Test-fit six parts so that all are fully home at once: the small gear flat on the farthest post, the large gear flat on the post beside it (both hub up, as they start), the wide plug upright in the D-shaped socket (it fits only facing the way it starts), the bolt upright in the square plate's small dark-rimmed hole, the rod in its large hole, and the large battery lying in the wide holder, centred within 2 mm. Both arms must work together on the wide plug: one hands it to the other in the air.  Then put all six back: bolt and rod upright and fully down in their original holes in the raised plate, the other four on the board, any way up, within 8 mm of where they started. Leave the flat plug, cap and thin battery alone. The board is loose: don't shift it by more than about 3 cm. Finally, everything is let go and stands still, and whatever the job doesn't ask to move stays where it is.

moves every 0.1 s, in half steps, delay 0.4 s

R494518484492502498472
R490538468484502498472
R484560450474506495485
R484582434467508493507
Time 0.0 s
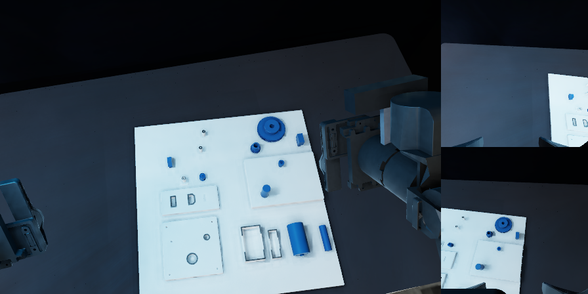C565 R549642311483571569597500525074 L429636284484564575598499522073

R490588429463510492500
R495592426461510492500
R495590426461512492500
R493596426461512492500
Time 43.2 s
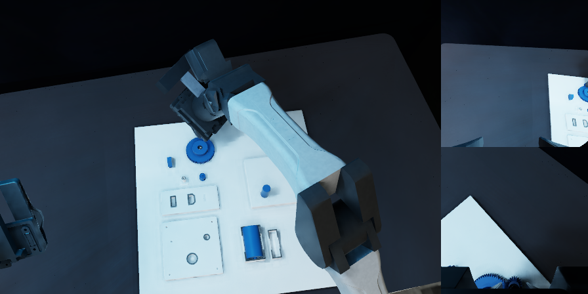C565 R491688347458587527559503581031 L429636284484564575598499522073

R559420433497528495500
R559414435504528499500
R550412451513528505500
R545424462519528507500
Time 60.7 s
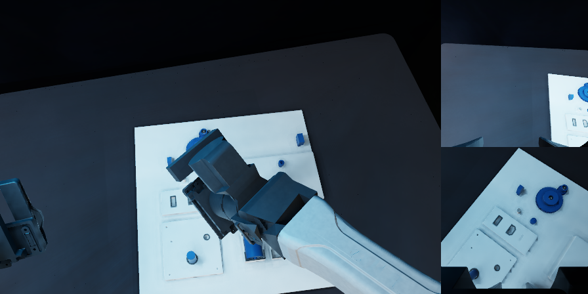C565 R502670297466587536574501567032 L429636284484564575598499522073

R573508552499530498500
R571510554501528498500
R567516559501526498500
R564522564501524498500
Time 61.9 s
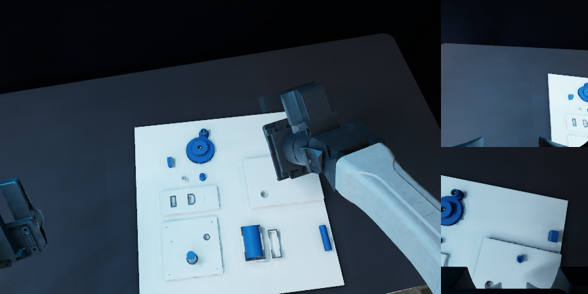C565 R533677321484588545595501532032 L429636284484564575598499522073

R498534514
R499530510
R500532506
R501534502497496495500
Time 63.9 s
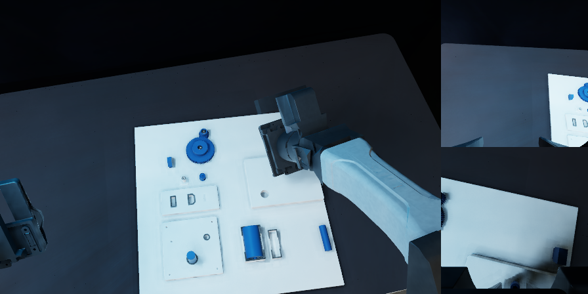C565 R532688327483587546594500535032 L429636284484564575598499522073

R502500501500500500468
R502500501500500500483
R502500501500500500491
R502500501500500500491
R502500501500500500491
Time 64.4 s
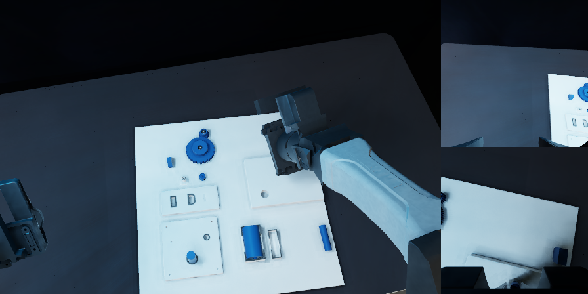C565 R532688327483587545594500535010 L429636284484564575598499522073

R500496500
R500494500
R500488500
R500484500
R500480500
R500476500
R500470500
R500464500
R500456500
R500446500
R500440500
R500434500
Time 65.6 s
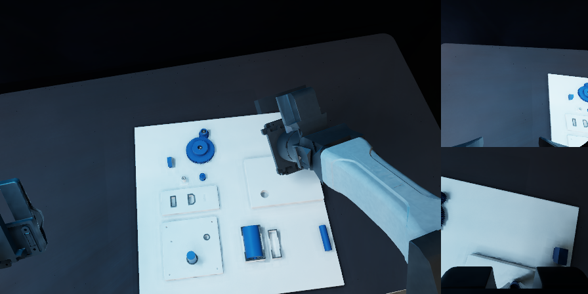C565 R532688327483588545594500535010 L429636284484564575598499522073

R480426482502494501491
R462420463502488499491
R442426445501480498491
R426436435499474498491
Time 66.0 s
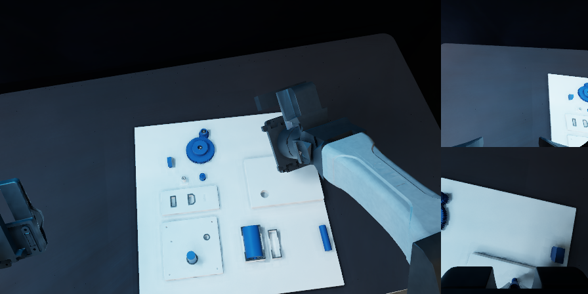C565 R532685327483589543594500535009 L429636284484564575598499522073

R430448436497474497491
R436458438495474495491
R440462437495474495491
R438460438497474495491
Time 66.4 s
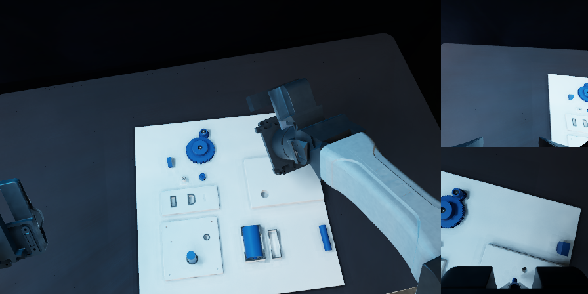C565 R526679321481589540590500543009 L429636284484564575598499522073

R434464437499472498491
R434468437499472498491
R437470440499472498491
R435476440497472497491
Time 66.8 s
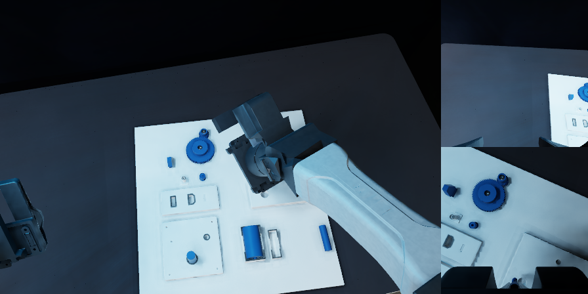C565 R517678312479592533584500554009 L429636284484564575598499522073

R435482441497472497491
R440490445495474497491
R451506452495482497491
R463514461495488497491
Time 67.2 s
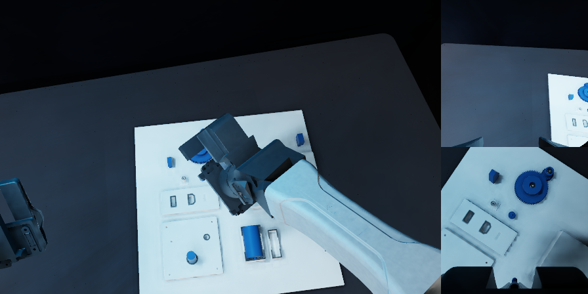C565 R505677301476593527574499568009 L429636284484564575598499522073

R469514467496494499491
R472512472498496499491
R478506480
R483512487
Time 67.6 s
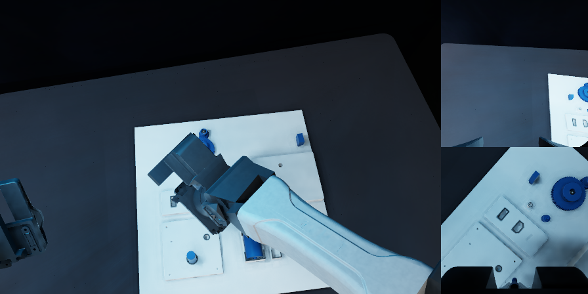C565 R498678295475594523566499575009 L429636284484564575598499522073

R489516493
R491520494
R491520494
R489520493
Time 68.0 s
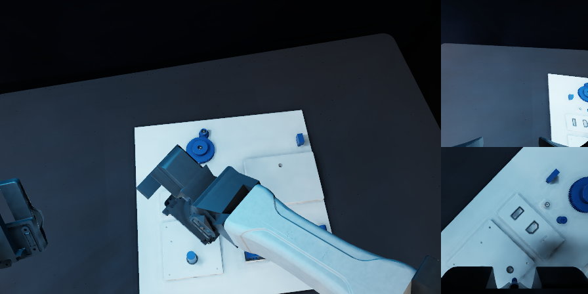C565 R495680291475595521562499578009 L429636284484564575598499522073

R489516495
R489512495
R489506495
R489502495
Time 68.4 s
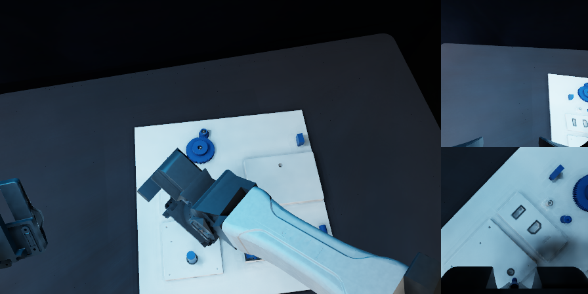C565 R495682291476595520563500578009 L429636284484564575598499522073

R489500493
R491500494
R493500494
R495500497
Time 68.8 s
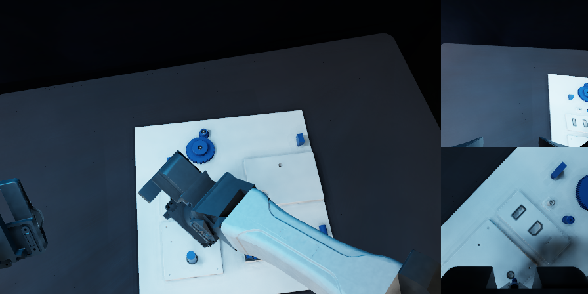C565 R495684291475595521563500578009 L429636284484564575598499522073

hold
hold
hold
hold
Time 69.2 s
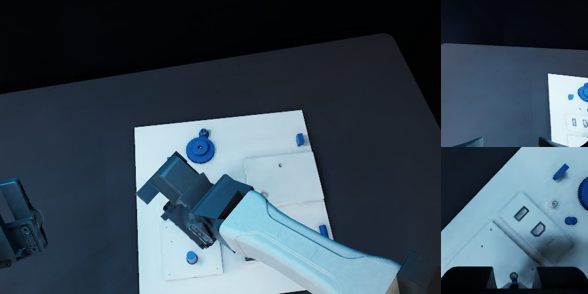C565 R494684290475595521563500577009 L429636284484564575598499522073

hold
R502504501499498498491
R502510499
R502514499497496497491
R504512499
R502512499499496498491
R502512499499498498491
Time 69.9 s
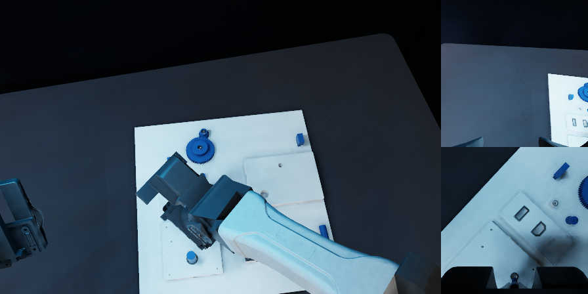C565 R494685290476595520564500577009 L429636284484564575598499522073

R502510499
R502510499
R502510499
R504510499
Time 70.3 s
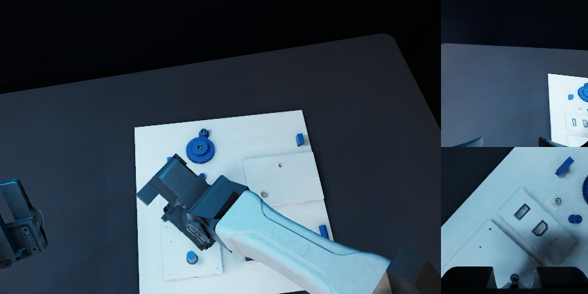C565 R494686290476595519564500577009 L429636284484564575598499522073

R502510499
R504510499
R504510499
R502508499
R502508499
R499508502
R499506504
R497506505500498500491
R494508507501498502491
R492508508
R489508510503498503491
R492508508
R494500507
R495502505
R497504503500498500491
R497504503
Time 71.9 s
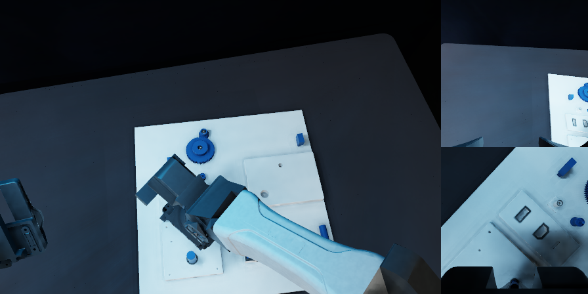C565 R493688290476595520564500577009 L429636284484564575598499522073

R497504503
R497504503
R497504503
R497504503
R497504503
R497504503
R497504503
R499500502503500503491
R502498499506500508491
R502500499510500511491
R504500499511500513491
R504498499511500513491
R504498499511500513491
R504498499509500513491
R504498499510500511491
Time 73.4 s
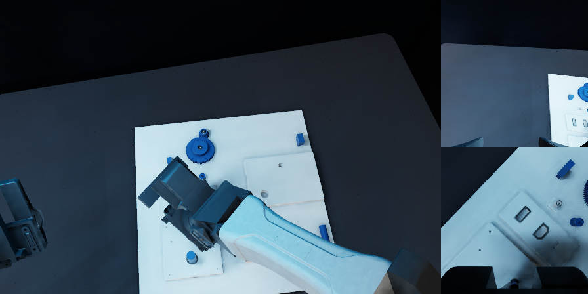C565 R493688290472593523563500577009 L429636284484564575598499522073

R502492499508500508491
R502492499504500507491
R502492501503500505519
R502492501501500502519
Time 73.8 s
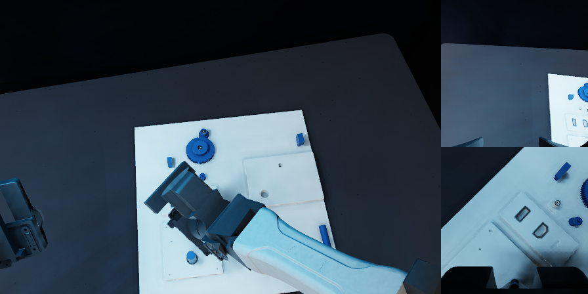C565 R494689290466590528563500577009 L429636284484564575598499522073

R502492501501500502518
R499488502
R499486502
R498486501
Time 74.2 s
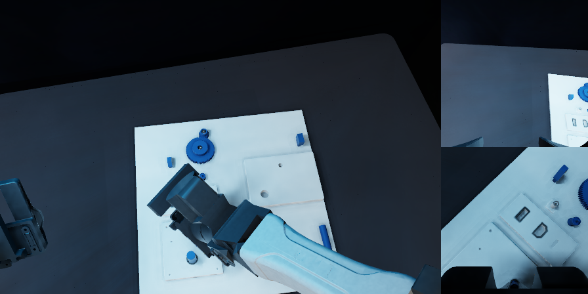C565 R494690290465589529563500577030 L429636284484564575598499522073

R498488501
R498474501
R498460501
R498444501 L516502510
R497430503 L532502519
R505420512513508507500 L550518532490502497500
R517418515522516512500 L558534540481502495500
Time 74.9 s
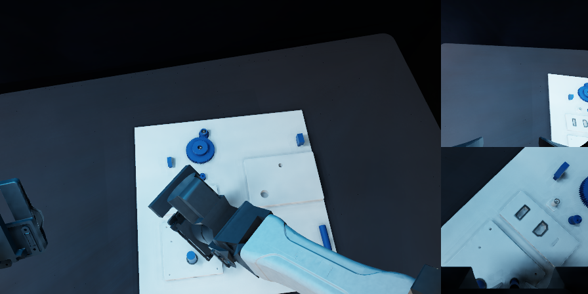C565 R494689289465589529563500577028 L429636284484564575598499522073

R524434510520518511500 L542534536480498497500
R539458518520522511500 L542538528478498496500
R544478528522524512500 L543540524476498498500
R549486534522524512500 L549540527474498495500
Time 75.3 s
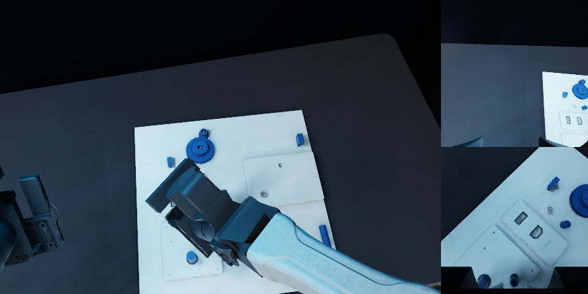C565 R494679291461586534564498577028 L437638288487567573598499518073

R551482542525526515500 L554546531472500495500
R545472549530526520500 L555552527470500496500
R541472550530524520500 L554548524472500497500
R543474550532524521500 L557546525470500496500
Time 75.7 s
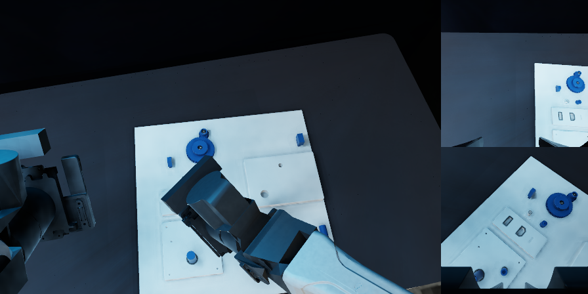C565 R501674292461580545570494571028 L445645294490576565599499516073

R544476553532524521500 L561544526470500496500
R541478548532522521500 L555540525472500497500
R548476554534524521500 L562536523470500496500
R555474560540526523500 L565532521468502496500
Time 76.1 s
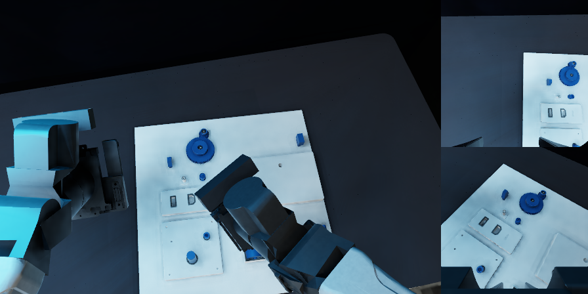C565 R510673297462571559578491562028 L454653300494585553599499513073

R541474550532520519500 L548520513474500497500
R544472553536522520500 L528514497482500497500
R547470558540522521500 L508510479486498498500
R564474564545528524500 L503504482490498499500
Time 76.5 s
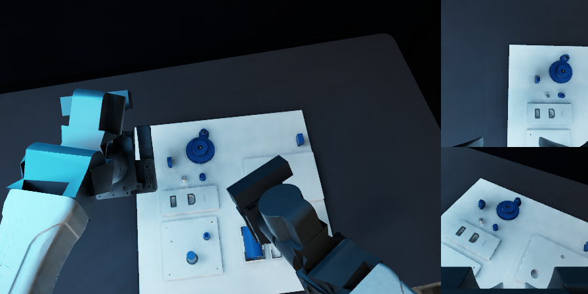C565 R518673302463561570585491552028 L463658306495590543599499512073

R571476568547530525500 L503502490494498498500
R566472571549528525500 L502502494
R561472574551528526500
R559478575548524523500
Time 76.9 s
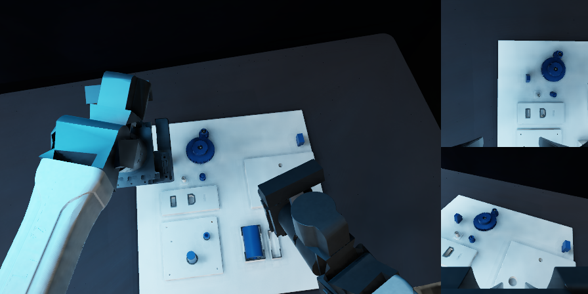C565 R528674309469545584592492538028 L468660307496593536599500511073

R555476574544520522500
R538466562539512518500
R514468555531504514500
R497478549524498510500
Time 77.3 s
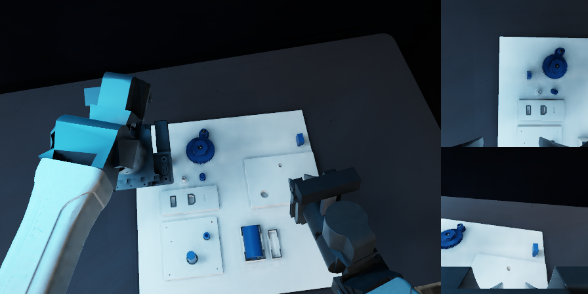C565 R541678318481528594598495521028 L468660306496594535599500512073

R492496546517496507500
R494498546513498505500
R492490537511498505500
R493488533511498505500
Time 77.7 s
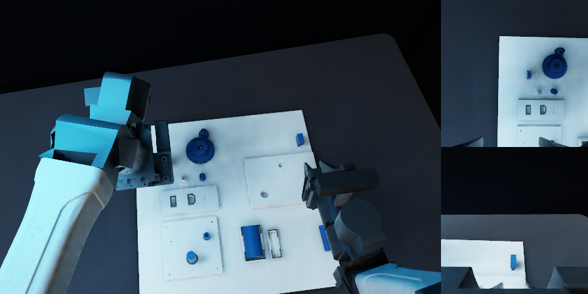C565 R547679325486516598599498514028 L468660306496594535599499512073

R494492530509498504500
R495502528505500503500
R495506526
R495506526
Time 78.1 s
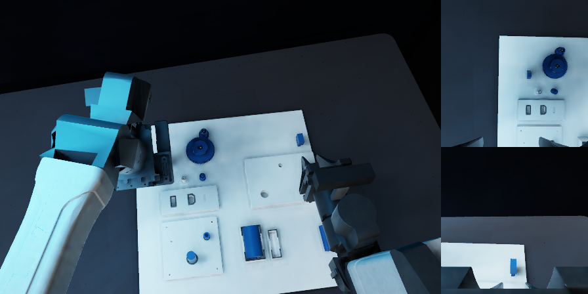C565 R546680329485513598599498515028 L468660306496594534599500512073

R495506526
R497504520
R498500516
R498496514
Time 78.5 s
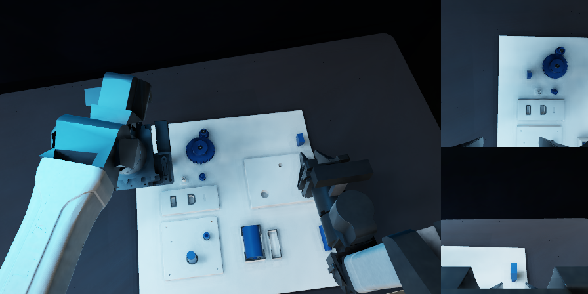C565 R546682332485512598599499515028 L468660306496594534599500512073

R498496514
R498498514
R499498510
R498500506
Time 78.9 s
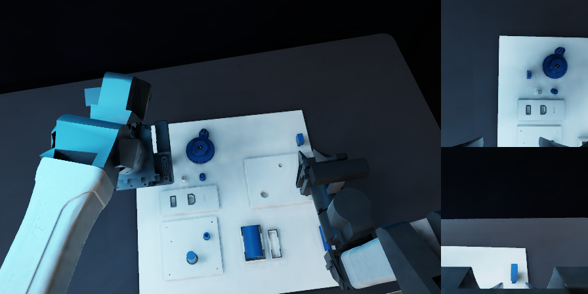C565 R545683333485512598599499515028 L468660306496594534599500512073

hold
hold
hold
R498502506
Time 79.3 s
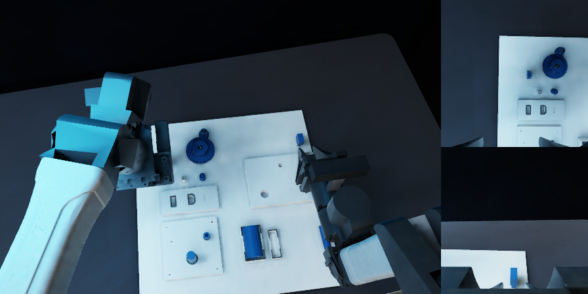C565 R545682334485511598599499515028 L468660306496594534599500512073

R498506514
R497508520
R497512520
R497512518
R498514516
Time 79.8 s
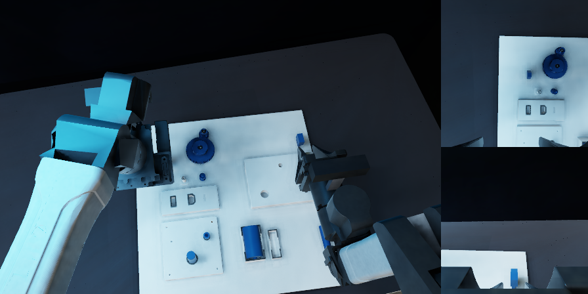C565 R545682335485511598599499515028 L468660306496594535599499512073

R499510510
R500508508
R500510508
R499510510
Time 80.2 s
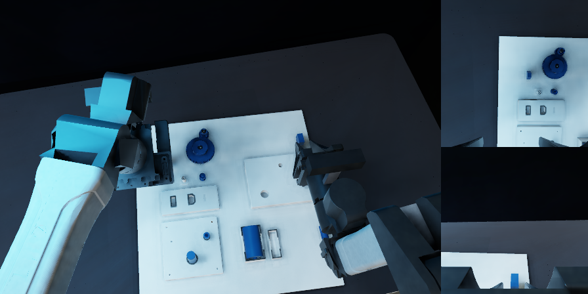C565 R544684339485511598599499515028 L468660306496594535599499512073

R500514508
R499514504
R499510502
R502506501
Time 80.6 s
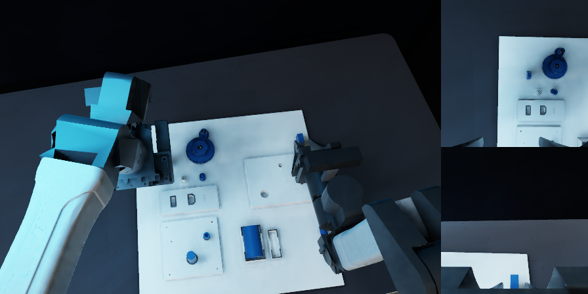C565 R544686340485511598599499515028 L468660306496594535599499512073

hold
hold
hold
hold
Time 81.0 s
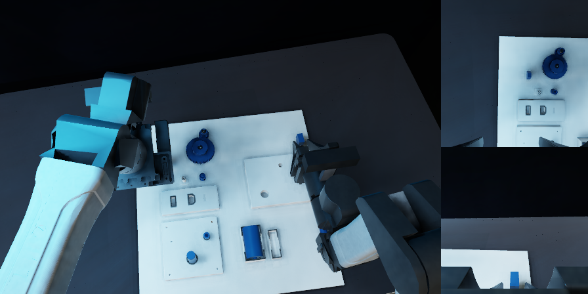C565 R544688341485511598599499515028 L468660306496594535599499512073

R500502500502500501472
R500502500502500501472
R500500500502500501486
R500500500500500500491
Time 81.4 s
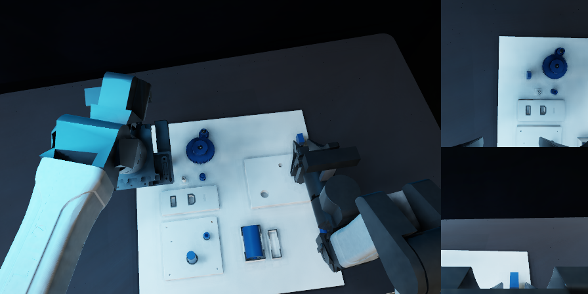C565 R544688341485511598599499515028 L468660306496594535599499512073

R500500500500500500491
R500500500500500500491
R500476500
R500452500
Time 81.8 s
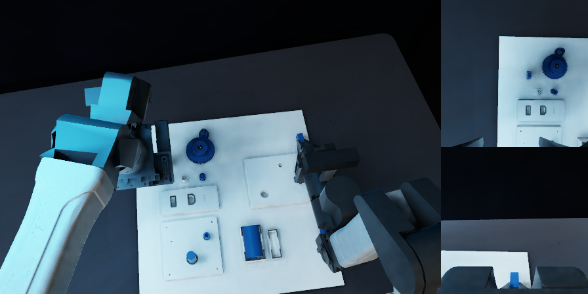C565 R544688341485510598599500515009 L468660306496594535599499512073

R490430483
R482414466
R482440460
R472476441488502497491
R469502428483504495491
R468508417483504495491
